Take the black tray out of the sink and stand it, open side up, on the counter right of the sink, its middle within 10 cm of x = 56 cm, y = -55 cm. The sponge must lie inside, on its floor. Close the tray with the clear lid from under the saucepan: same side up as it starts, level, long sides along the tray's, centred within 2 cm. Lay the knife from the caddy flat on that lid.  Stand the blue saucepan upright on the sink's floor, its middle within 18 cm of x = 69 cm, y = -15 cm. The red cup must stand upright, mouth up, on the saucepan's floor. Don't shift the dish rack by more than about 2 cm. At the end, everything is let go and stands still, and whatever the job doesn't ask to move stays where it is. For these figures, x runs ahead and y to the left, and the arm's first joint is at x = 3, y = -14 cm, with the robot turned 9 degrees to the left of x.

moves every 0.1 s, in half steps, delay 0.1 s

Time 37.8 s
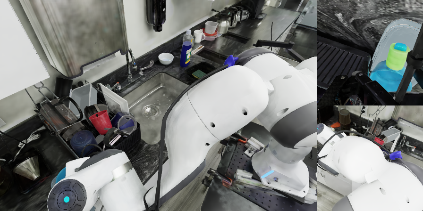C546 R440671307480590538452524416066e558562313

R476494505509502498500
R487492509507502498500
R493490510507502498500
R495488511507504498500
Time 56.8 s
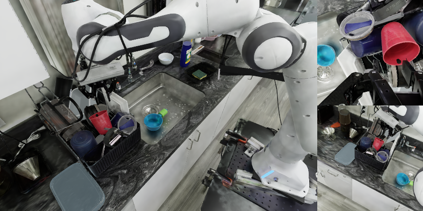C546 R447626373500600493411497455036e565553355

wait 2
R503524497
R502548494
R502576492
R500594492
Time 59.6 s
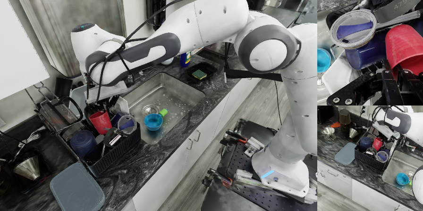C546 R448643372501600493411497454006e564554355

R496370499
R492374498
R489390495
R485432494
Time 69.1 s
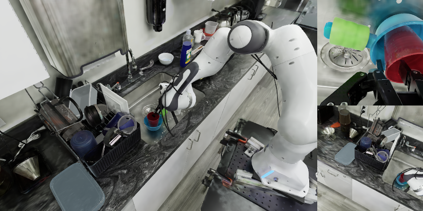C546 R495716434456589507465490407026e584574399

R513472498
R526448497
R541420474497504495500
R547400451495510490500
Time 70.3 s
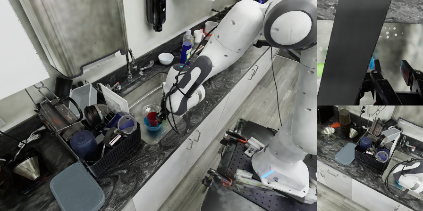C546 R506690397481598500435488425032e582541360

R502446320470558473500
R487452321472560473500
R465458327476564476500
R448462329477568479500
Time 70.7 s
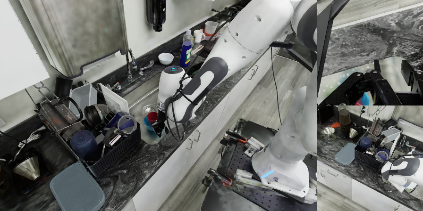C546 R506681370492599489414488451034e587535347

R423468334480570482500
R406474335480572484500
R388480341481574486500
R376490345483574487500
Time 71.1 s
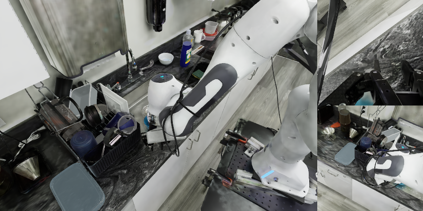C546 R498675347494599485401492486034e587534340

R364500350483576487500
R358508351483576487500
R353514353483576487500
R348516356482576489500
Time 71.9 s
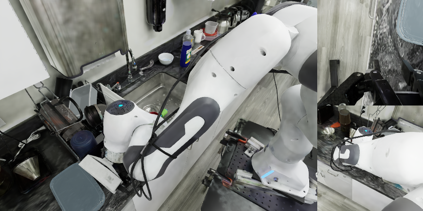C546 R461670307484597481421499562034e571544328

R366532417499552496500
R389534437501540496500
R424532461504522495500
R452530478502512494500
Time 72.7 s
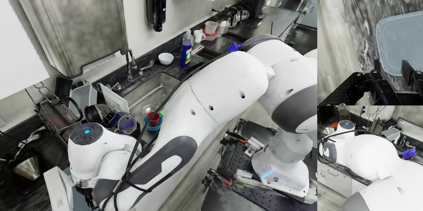C546 R441671295478597487445499584034e560557318

R489518486
R489512488
R490504491
R493498494
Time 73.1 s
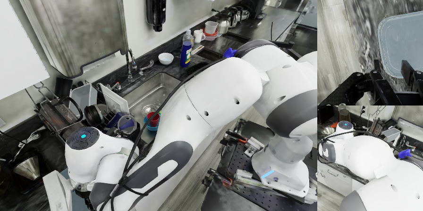C546 R440674294480597487445500583034e559559317

R499494498
R502494499
R504496499
R506496500
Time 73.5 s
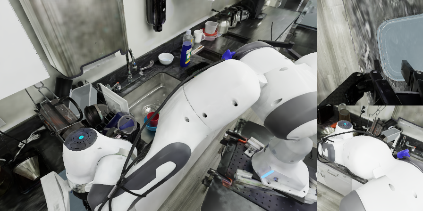C546 R439674294479597487444499583034e558560317

R506496500
R506498500
R506498500
R506498500
R506496500
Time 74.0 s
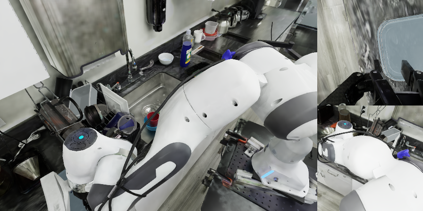C546 R439674294479597487444499583034e558560317

R506498500
R506498502
R506498502
R504496501
R504496501
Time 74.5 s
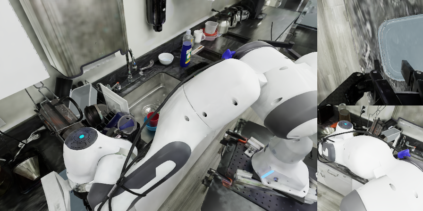C546 R440674294480597486444500583034e558560317

hold
hold
hold
hold
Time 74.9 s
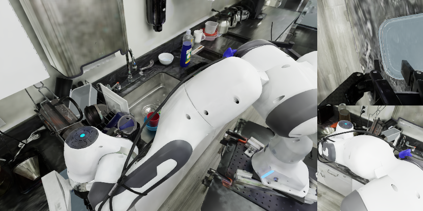C546 R440673294480597486444500583034e559559318

hold
R488532497502490501500
R481560493502478501500
R472596488502470501500
R460624486500468500500
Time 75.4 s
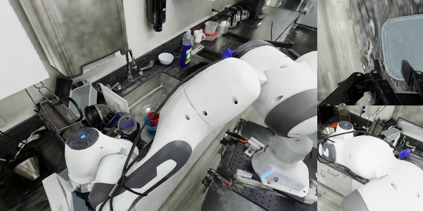C546 R441676293481597485439500579034e558561318

R453618489499476502500
R451604490501486504500
R455576491500494506500
R459552490500498506500
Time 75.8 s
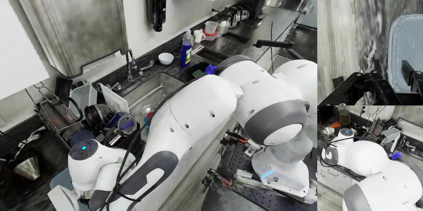C546 R440691292485597483430502572034e552569319

R465532490
R469520493
R472514496501500504467
R474514497501500504467
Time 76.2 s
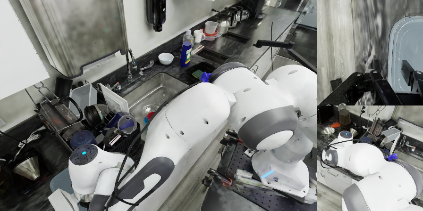C546 R439694292484597483430501571033e550573319

R476514497501500504469
R480516498501500502478
R484512499501500502487
R489510501500500500494
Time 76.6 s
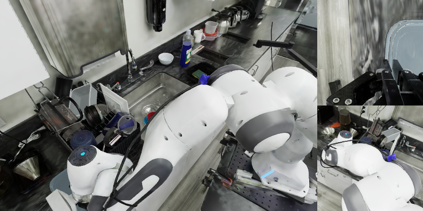C546 R436695291483597483430500571006e549575318

R498510501500500500494
R503510503501500498494
R505510504
R507510504
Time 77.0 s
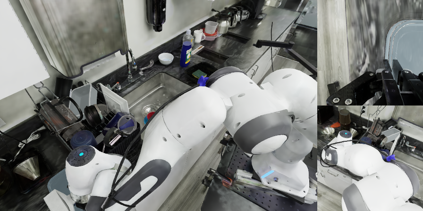C546 R435695291482597483430500571006e549576318

R507510504
R508510502
R509482492
R507454481
R509420469
R510388459
R514380460
R520386468
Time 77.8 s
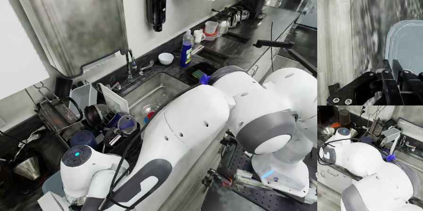C546 R433688287481596481429500570006e550574318

R522418488506504495494
R522450502507504496494
R523472513507504496494
R523482515507504496494
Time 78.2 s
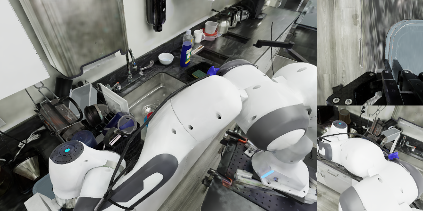C546 R433678282481596480429501570006e552570317

R523484515507504496494
R523482513507504496494
R522482509506502495494
R519482506
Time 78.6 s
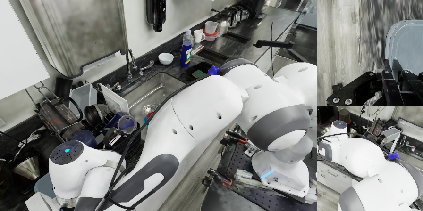C546 R434678283482597482429500571006e553569316

R514486502
R508492502
R503500503
R500504500
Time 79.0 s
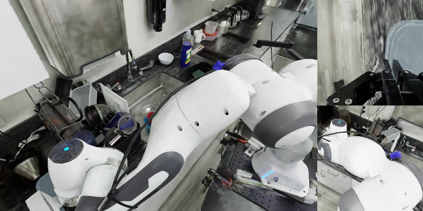C546 R436675284483597483430500571006e554566316

R498506499
R494504498
R492502498
R492502498
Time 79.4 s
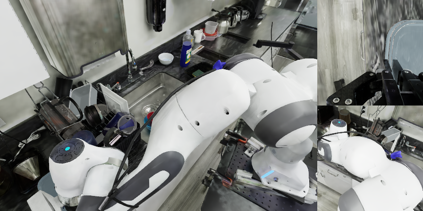C546 R436676284483597483430500571006e554566316

R492502498
R492502498
R492502498
R492502498
R492502498
R492502498
R492502498
R494504498
R496504499
R496504499
hold
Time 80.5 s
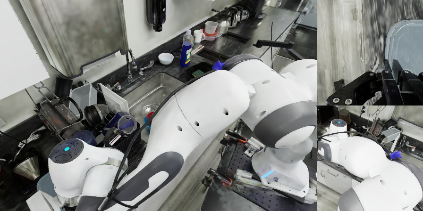C546 R436676284483597483430500571006e554567316

hold
hold
hold
hold
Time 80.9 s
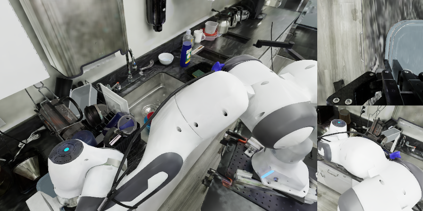C546 R436676284483597483430500571006e554567316

R512470503500488500494
R523440507500476500494
R544388515500458500494
R566344523501444498494
R593314539500438494494
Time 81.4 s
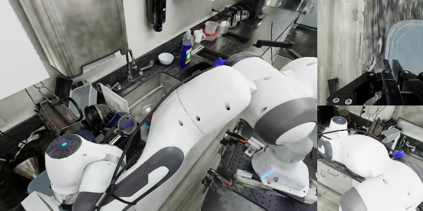C546 R435670284483597481421498561006e556564318

R612304553500438494494
R625316572500448492494
R632332584502456492494
R638358605502474492494
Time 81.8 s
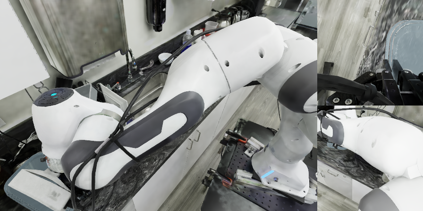C546 R443642291488597477407498536006e565550326

R641376618502488494494
R642404637502510494494
R641424651500526494494
R640454663500544494494
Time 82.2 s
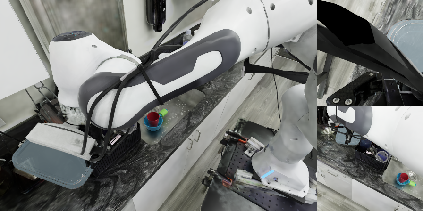C546 R455622309489597477405497532006e580538332

R636474671498560493494
R630494669497572495494
R621506666497580497494
R617518665498584499494
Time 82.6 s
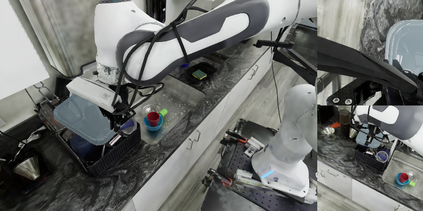C546 R469617336485597481418499557006e595530337

R615526664498584499494
R615532663498582499494
R614534660498580499494
R613538658498578499494
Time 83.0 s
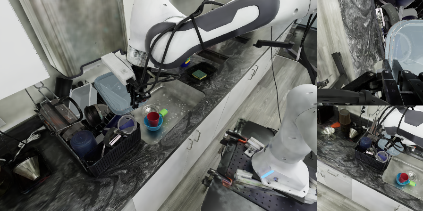C546 R481620363479597488446499584006e606528340

R611540657498576499494
R609544655498572501494
R608546652498568501494
R607550650498566501494
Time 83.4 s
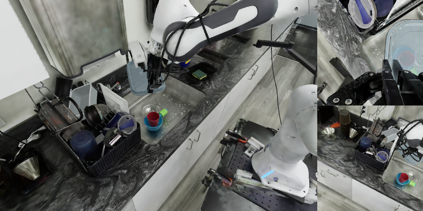C546 R494626390476597496480499598006e612527342

R607552648498564501494
R603556647498560499494
R601562648498558499494
R596570651498556499494
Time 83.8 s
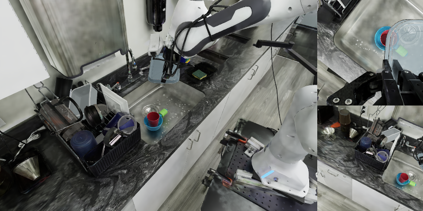C546 R508632415475597503510499600006e612527345

R593574652498556499494
R590578649498554499494
R586576650498552501494
R581574653496552501494
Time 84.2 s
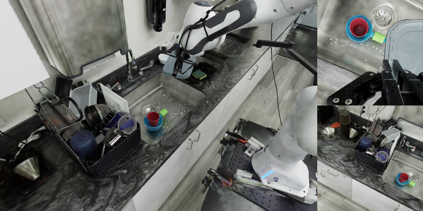C546 R523642439478597511535498594006e608529351

R578574656495552503494
R577574660498552501494
R577576664498550501494
R573578659498548501494
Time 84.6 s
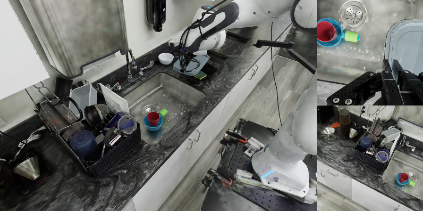C546 R537652461481597515556498583006e599534361

R570578654498546501494
R562580639499540502494
R553582626499538502494
R533588593499528502494
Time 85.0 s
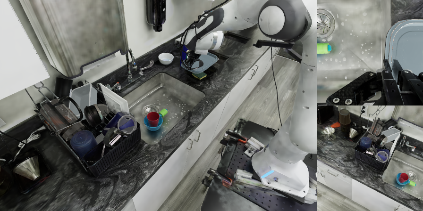C546 R549663483484597519572498569006e591542373

R519592564499522502494
R502584536499514504494
R493574519499510504494
R491552510500506506494
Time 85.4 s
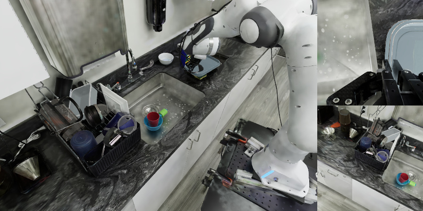C546 R553676492487597520578498562006e586551383

R492532506500504506494
R496514505500504506494
R499502504500504506494
R499496504
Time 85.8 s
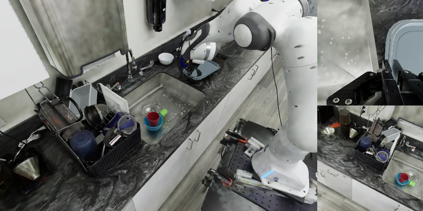C546 R553682493487597520579498562006e584555385

R498496501
hold
hold
hold
